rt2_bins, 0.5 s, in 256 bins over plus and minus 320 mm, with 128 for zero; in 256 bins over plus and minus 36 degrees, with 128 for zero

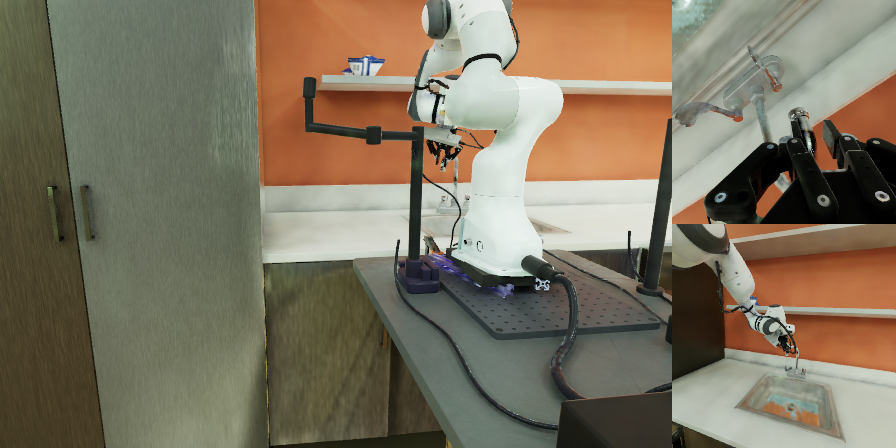R 744 -140 205, 50 -10 -86, 55 80 23, 29. Camera -951 473 350, 97 -12 -22, -12 -99 0

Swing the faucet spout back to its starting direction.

0 116 116 128 97 139 171 171
